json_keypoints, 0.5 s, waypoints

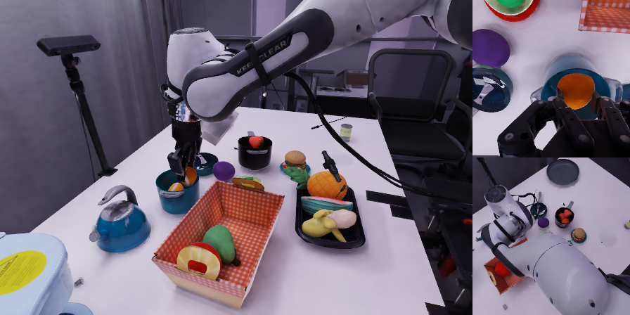R 813 -26 104, 15 -4 -99, 3 100 -3, 40. Camera 505 507 494, 26 -83 -50, -95 -30 -1
{"arm": {"points": [795.4, -21.9, 222.3, 812.2, -56.2, 104.7, 813.9, 3.3, 102.7]}}

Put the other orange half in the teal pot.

{"arm": {"points": [805.5, -22.5, 187.7, 825.7, -32.9, 69.4, 825.9, -12.7, 69.4]}}
